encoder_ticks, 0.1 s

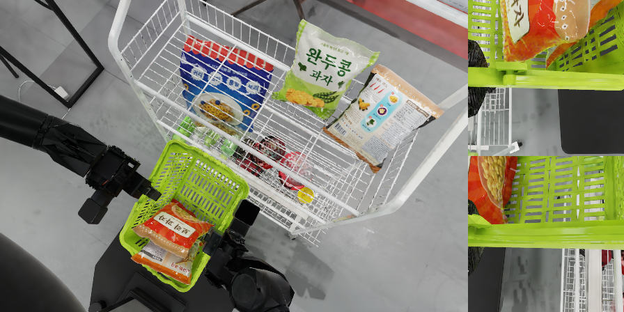R joints -1 -42 53 -104 -86 30 -43, 193 -110 -135, 15 23 -96, 7 -97 -22, 7. L joints -37 47 -95 -101 -71 -12 -44, 192 109 -142, 4 -22 -97, 11 97 -22, 7. Camera 191 -163 749, 24 15 -96, 52 -85 0
2035,1567,2651,865,1069,2395,1556,7,1633,2584,970,902,1241,1906,1552,7

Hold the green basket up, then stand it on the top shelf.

2035,1567,2651,865,1069,2395,1556,0,1634,2584,972,902,1240,1905,1552,0
